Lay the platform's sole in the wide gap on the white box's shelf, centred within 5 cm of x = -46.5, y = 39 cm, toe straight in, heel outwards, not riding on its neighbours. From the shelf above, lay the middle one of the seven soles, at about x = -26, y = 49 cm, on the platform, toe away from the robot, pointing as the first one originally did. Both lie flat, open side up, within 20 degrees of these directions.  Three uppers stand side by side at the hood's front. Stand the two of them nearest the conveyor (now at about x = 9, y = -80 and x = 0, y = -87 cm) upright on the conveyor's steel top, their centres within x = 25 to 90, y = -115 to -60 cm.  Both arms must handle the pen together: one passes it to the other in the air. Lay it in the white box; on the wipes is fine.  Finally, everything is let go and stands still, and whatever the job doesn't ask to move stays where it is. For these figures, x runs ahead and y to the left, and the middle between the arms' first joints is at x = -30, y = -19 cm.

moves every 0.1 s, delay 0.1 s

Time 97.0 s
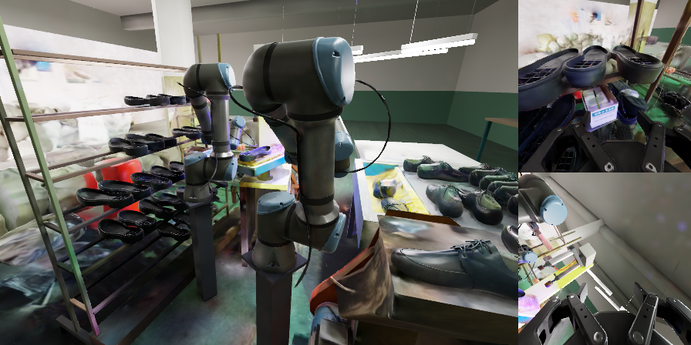C519 R556503483492447584556427460087 L428589650441549564573500568087

hold
hold
hold
hold
hold
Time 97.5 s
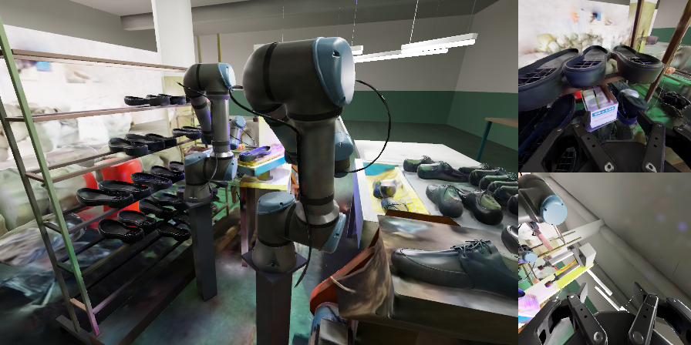C519 R556503483492447584556427460087 L428589650441549564573500568087

hold
hold
hold
hold
hold
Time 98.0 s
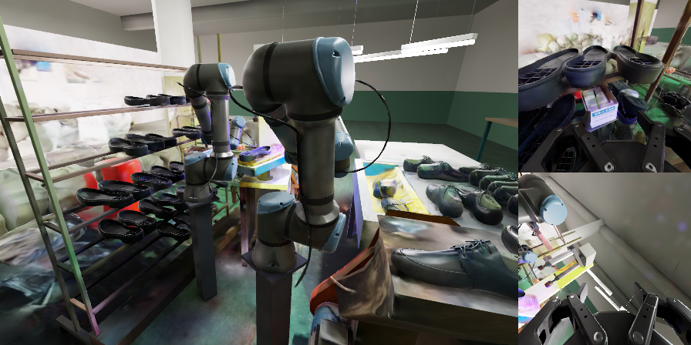C519 R556503483492447584556427460087 L428589650441549564573500568087

done
